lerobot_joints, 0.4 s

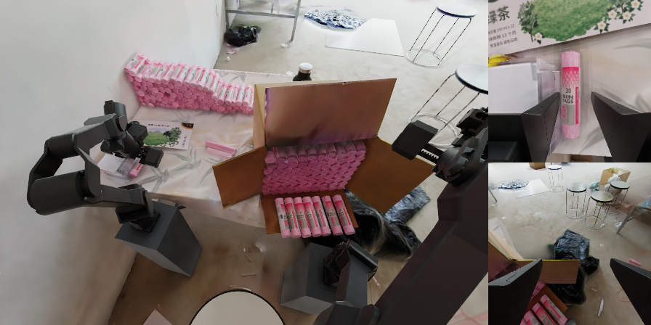R joints -27 43 73 -65 1 1, 181 -381 331, 72 -39 -57, -48 -88 0, 86. L joints 31 66 32 -38 -1 31, 192 406 42, 27 18 -95, 3 -98 -18, 40. Camera -155 -71 653, 56 15 -81, 26 -97 0
{"right_j1.pos": -27.3, "right_j2.pos": 43.1, "right_j3.pos": 73.3, "right_j4.pos": -64.9, "right_j5.pos": 0.9, "right_j6.pos": 0.8, "right_grip.pos": 100, "left_j1.pos": 31.4, "left_j2.pos": 66.1, "left_j3.pos": 32.5, "left_j4.pos": -37.6, "left_j5.pos": -0.6, "left_j6.pos": 31.1, "left_grip.pos": 46}

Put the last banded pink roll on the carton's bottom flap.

{"right_j1.pos": -27.3, "right_j2.pos": 43.1, "right_j3.pos": 73.3, "right_j4.pos": -64.9, "right_j5.pos": 0.9, "right_j6.pos": 0.8, "right_grip.pos": 100, "left_j1.pos": 31.1, "left_j2.pos": 68.7, "left_j3.pos": 29.5, "left_j4.pos": -31.5, "left_j5.pos": -1.3, "left_j6.pos": 31.2, "left_grip.pos": 46}
